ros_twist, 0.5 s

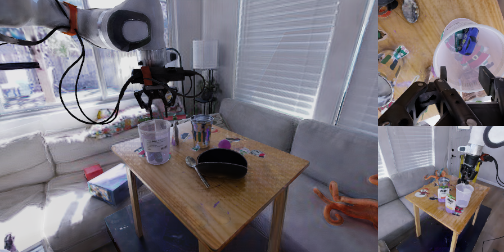R 503 69 178, 11 10 -99, -82 57 -3, 47. Camera 133 -456 400, 64 66 -39, 71 -71 -2

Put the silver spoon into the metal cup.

twist: {linear: {x: 0.052, y: -0.102, z: -0.031}, angular: {x: -0.26, y: 0.10, z: 0.34}}
gripper: {position: 0.047}
